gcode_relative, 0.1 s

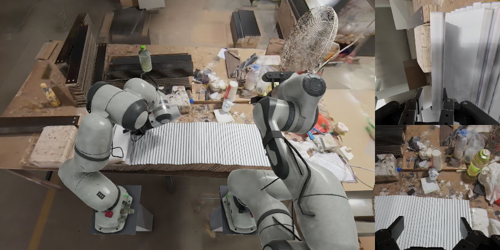R 351 -388 538, 49 0 -87, 1 -100 0, 88. L 373 313 199, -23 90 -38, -7 -40 -91, 33. Camera -191 -33 1255, 51 -1 -86, 0 -100 2

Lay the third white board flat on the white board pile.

T2 G91 G1 X0.1 Y-2.0 Z-1.9 A-0.8 B0.0 C-0.1 S45.2
